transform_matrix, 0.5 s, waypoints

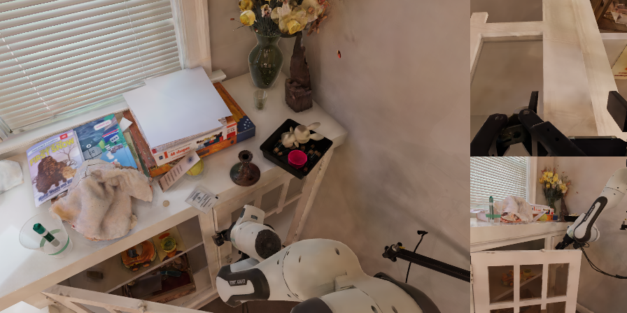R 650 -297 173, 57 -12 -81, 23 97 1, 73. Camera 307 4 1153, 45 -43 -78, -69 -72 1
matrix: -0.790 0.234 0.566 0.650 0.199 0.972 -0.124 -0.297 -0.579 0.015 -0.815 0.173; gripper: 0.073

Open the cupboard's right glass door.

matrix: -0.790 0.220 0.573 0.671 0.179 0.975 -0.128 -0.305 -0.587 0.001 -0.810 0.170; gripper: 0.074
